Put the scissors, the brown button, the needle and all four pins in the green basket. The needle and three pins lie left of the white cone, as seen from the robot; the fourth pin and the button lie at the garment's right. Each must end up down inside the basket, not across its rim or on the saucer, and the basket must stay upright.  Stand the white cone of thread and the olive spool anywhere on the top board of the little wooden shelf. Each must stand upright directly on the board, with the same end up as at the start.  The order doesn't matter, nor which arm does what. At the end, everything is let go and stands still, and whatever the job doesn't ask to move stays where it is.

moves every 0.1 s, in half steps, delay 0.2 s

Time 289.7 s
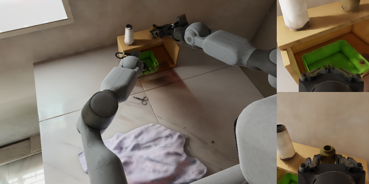C556 R518689477444550566577500564040e616631357 L501728451512567573598502482003e466641320

R497504497 L498504499
R497504497 L501504498
R496504499 L501504498
hold
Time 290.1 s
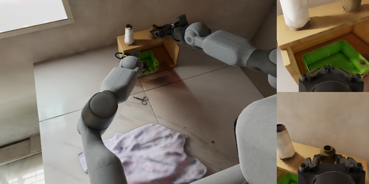C556 R518689477444550566577500564040e616631357 L501728452512567573598502482003e466642320

hold
hold
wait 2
R502500501500500500527 L500500500500500500514
R503498499500500500527 L500500500500500500513
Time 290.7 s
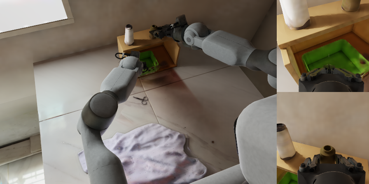C556 R517690477444550566576500564040e616631357 L501728451512567573598502482003e466642320

R503498499498502499520 L500498500500500500510
R503498499500502500505
R506492494 L499490496
R511490487 L499480491
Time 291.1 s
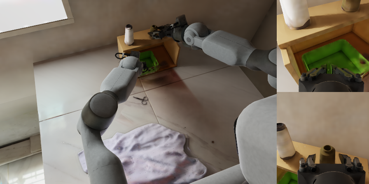C556 R517690477445550566577500564065e616631357 L501728451512567573598502482013e466642320

R527478475 L496460480
R535468463 L495446469500504500500
R534476446497496497500 L485444447494512505500e430450470
R528486431494492494500 L475448427489518509500e426442462
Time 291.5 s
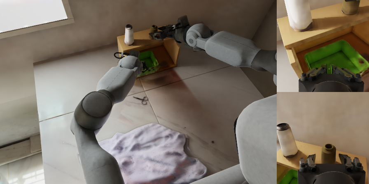C556 R519688473444550566577500564065e620630356 L500725449512568573598502483013e462639319

R508516413488488486495 L458464407483526514500
R491538401485482481495 L447478393479532519500
R469558390482476476494 L428498389477534520500
R464568386481476473494 L423506390477536520500
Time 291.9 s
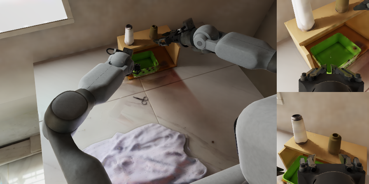C556 R523687460444557561573499568065e630626351 L494715435516574566595506470013e448627312

R455572383481474473494 L414512392476536522500e480424462
R452572380481472473494e450458514 L414514392476534522500e495424469
R455574381479474473494e434450515 L409514394476534524500
R457572382480474471494 L409516394474534521500
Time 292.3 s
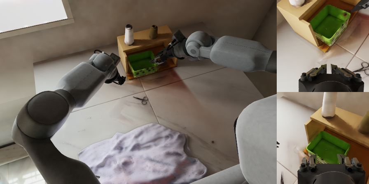C556 R516703434448576540558497581056e627622352 L477717409520587544580512441013e439612302

R456570386483476474494 L409516394477534520500
R458572386486478479494 L409516394476534522500
R470568403490484486494e437474508 L412516393476534522500e507460483
R478562418493490489494e442470503 L413514395477534520500
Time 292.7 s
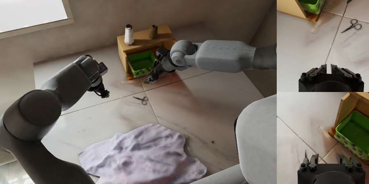C556 R508718411459589521544499590049e615616355 L459720387514596523560510421013e438602297

R493538450499494491494 L415520398479530519500
R492522466499496497494 L424528403483526516500
R498512485498500499494e476472495 L440532418486516510500
R500506492498500499494e469462492 L454534433492508506500
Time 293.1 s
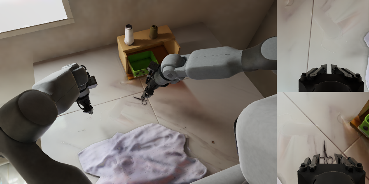C556 R504728397463592515538501593041e605612356 L441724366504600506538504408013e438596293

R504498501503498497494 L471526459497504503500e476510482
R502496501503500499494 L483518474e479510485
R501500498500500500494e483480495 L497510491
R500500500500500500494e483480495 L499504496
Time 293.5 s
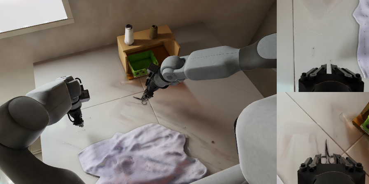C556 R504729396463592514538501593034e602608355 L432730354499600501532501405013e435596290

R503498503501500498494
R500498500500500500494
hold
hold
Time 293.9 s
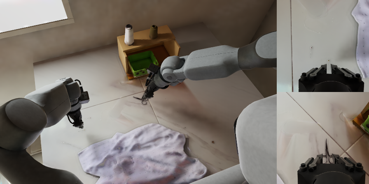C556 R504729396464592514538501593026e600606355 L432731353500600501532501405013e434597289

hold
hold
hold
hold
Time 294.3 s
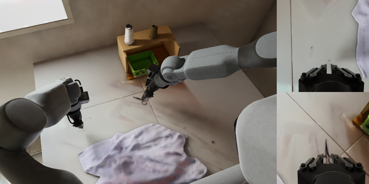C556 R504729396463592514538501593024e600606355 L432731353500600501532501405013e434597289

hold
R496508501 L502508501
R492516504500498500500 L502516501
R490528505500494500500e464500501 L504528499
R489536507500494500500e455500503 L504534501
R493534508501494496500 L506530502
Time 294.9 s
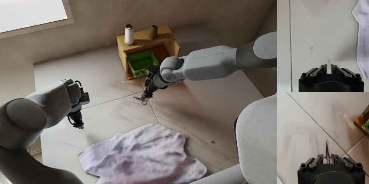C556 R503730396463592514537501593024e599607355 L432733353500600501532501405013e434597289

R492526506 L504522501
R495518503 L503514503
R499514502 L501510503
R501510503e486496498 L503508503
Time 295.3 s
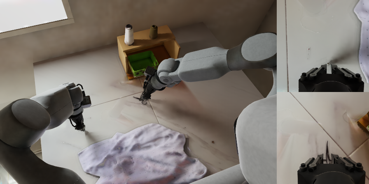C556 R501736397463592513534501594024e592608355 L433739353500600501532501405013e433601291

R501510503e484494497 L503508503
R501506503500498500495 L503504503500500500495
R501502503500498500495 L501504503500500500495
R504502501501500498494 L502504501498500499495
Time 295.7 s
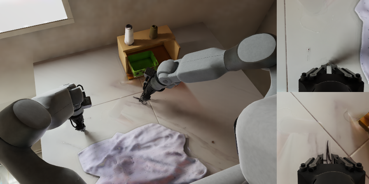C556 R500738397462592512533501594023e590608355 L433740353499600501532501405013e433602292

R504502501500500500494 L503504499498500499495
R502502501500500500494 L503504499500500500495
R503502503500500500494 L503504499500500500495
R501502503500502500495 L503504499
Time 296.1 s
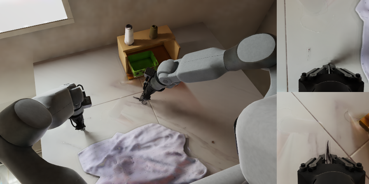C556 R500738397462592512533501594016e590607355 L432740353499600501532501405004e434602292

R502502501500502500495e492494498 L503504499
R500502500500500500495e492494498 L503504499
R503502499501498498495 L503504499500500500507
R500498500500500500495 L503500499
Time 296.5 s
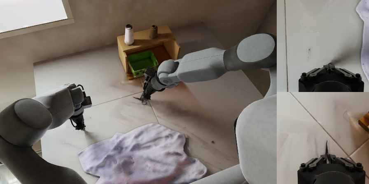C556 R501738398462592512534501594010e589607355 L432740354499600501532501405002e434602292

R500494500500500500495 L503496499
R501482503500500500507 L501484503
R500470506 L498474508
R502464515 L495464515
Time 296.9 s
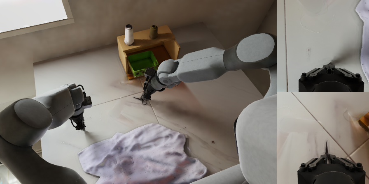C556 R501738397463592512533501594010e589607355 L433740353499600500532500405002e434602292

R502462515 L495462517
R502468515 L493468517e497492491
R500476515 L493478515e494498492
R500486508 L495488509
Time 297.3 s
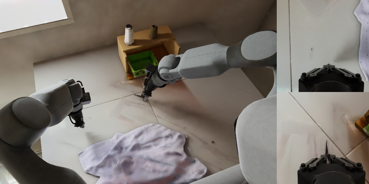C556 R502732399463592512533501594010e590603354 L433734355499600500532500405002e434599291

R498492506e491490495 L498492508
R499496504e491490495 L496494505
L496494505
R497496503 L496494505
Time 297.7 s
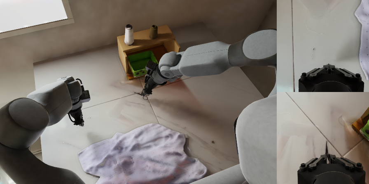C556 R502730400463592512533501594010e591602353 L432733356500600500532500405002e434599291

R497496503 L496494505
L497496503
hold
hold
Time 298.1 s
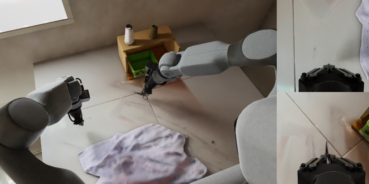C556 R502730400462592512533501594010e590601353 L432732356499600500532501405002e434599290

hold
R501492511504496499500
R503484524508490496500
R507466552517480493500
R510450574524472491500
R515438599529464488500
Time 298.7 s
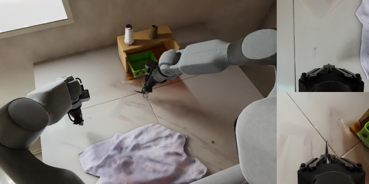C556 R502728404463592514527497596010e589600352 L432732356499600501532501405002e434599290

R517436614534460485500
R519450626536460486500
R518466625534458485500e494530513
R520496617529462486500e497556524
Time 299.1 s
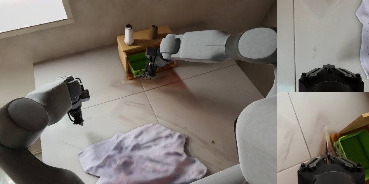C556 R505716423466591523499475597010e585597351 L432732356499600501532501405002e434599290

R511518606526468491500
R505542583517480493500
R498558560511488493500
R489562536506494495500e481578519
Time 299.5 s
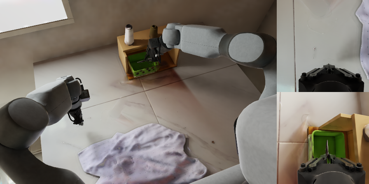C556 R507714444465588533473457586010e583604354 L432732356499600501532501405002e434599290

R487562521e489574515
R484544510
R492532506
R493514502
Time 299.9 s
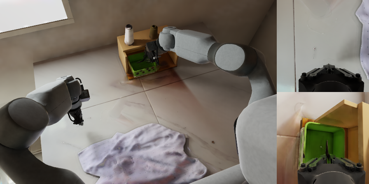C556 R506725453467587535467454582010e578619357 L432732356499600501532501405002e434599290

R496508499
hold
hold
hold
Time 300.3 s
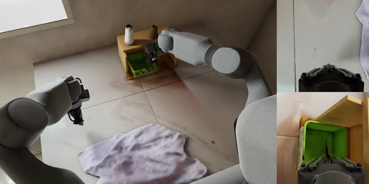C556 R505728454467587535467454582010e576622357 L432732356499600501532501405002e434599290

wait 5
R500498500500500500514
R500498500500500500513
R500498500500500500510 L511498512503496497500
L520494523506492495500
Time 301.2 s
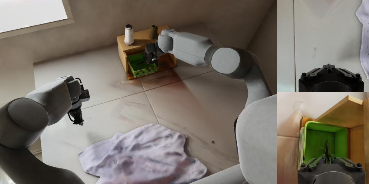C556 R505728454466587535467454582016e576623357 L432732356499600501532501405002e434599290

R503488497 L539486550509484490500
R506478494e529486503 L556482570515478486500
R519458487e546466502 L571476594520472483500
R524446476 L582474601522470482500
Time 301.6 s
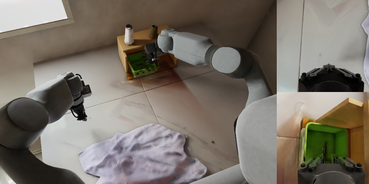C556 R505727453467588535466454582022e578621357 L437730363504600506541504409002e434600291

R540440454496502499500 L586472607523468480500
R552440435493502496500 L587472605523468480500
R564458409488502490495 L584472606522468482500
R573478393485504487495 L587472605521468479500
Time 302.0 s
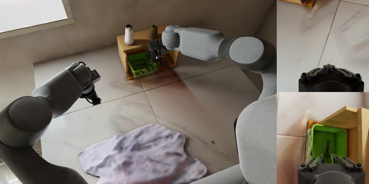C556 R509719447467588534467455583022e586612357 L452724382513597522559510420002e434603293

R572496376483504486494e575450475 L587472605521468479500
R570506371483504486500e572462477 L585472604523468480500e532520537
R561512366481504488500 L587474605523468480500e541520542
R561514366481502488500 L583478603522468482500
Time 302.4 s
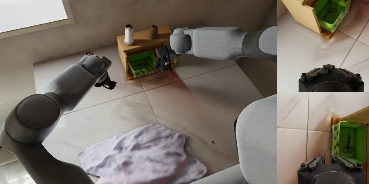C556 R524715423478594525465468588017e600597351 L471717407518588544581512442002e437611300

R565518367483502486500 L583488603521468481500
R566520368483504486500 L587494603521468479500
R563520367481504486500 L577512595520472483500
R564520369481504486500 L565528585517476484500
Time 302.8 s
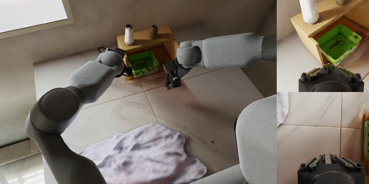C556 R534717400486598515464481591016e609591347 L485712426517578560592509462002e444616307

R560524374485504487500e508466475 L544546568510482488500
R558530380487504489500e499468477 L527558555506488494500
R554534402490500491500 L508558540503494497500e544572520
R544536419494500494500 L504558528e538566512
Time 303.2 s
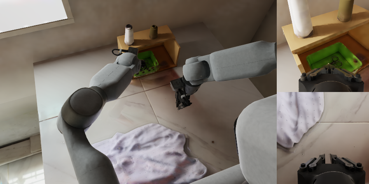C556 R547723371496600503467496594016e613586342 L500718446513568572598502480002e457631317

R529530446e485488495 L496542520
R520524464e469480492 L501528511
R516510490 L498514506
R508504494 L500510500
